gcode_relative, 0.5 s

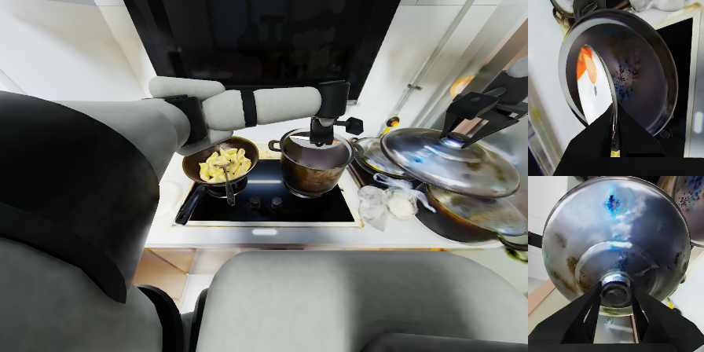R 382 -409 364, 0 0 -100, 94 34 0, 42. L 517 -136 264, 38 -24 -89, -89 16 -42, 6. Base. Camera 64 61 559, 70 0 -71, 0 -100 0

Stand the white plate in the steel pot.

T1 G91 G1 X0.0 Y0.0 Z0.0 A0.0 B0.0 C0.0 S0.0
T2 G91 G1 X16.1 Y-4.9 Z-41.3 A1.7 B6.2 C0.5 S0.0
